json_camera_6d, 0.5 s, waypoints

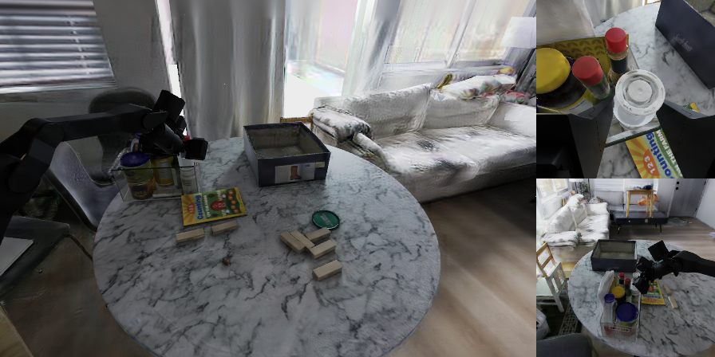R -266 -76 830, 8 23 97, 99 11 -11, 42. Camera 561, 3 -83 -56
{"arm": {"position": [-0.266, -0.076, 0.830], "rotation": [0.134, -0.966, 0.223, 0.988, 0.113, -0.108], "gripper": 0.042}}

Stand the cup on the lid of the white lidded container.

{"arm": {"position": [-0.265, -0.075, 0.828], "rotation": [0.134, -0.966, 0.222, 0.988, 0.112, -0.109], "gripper": 0.060}}
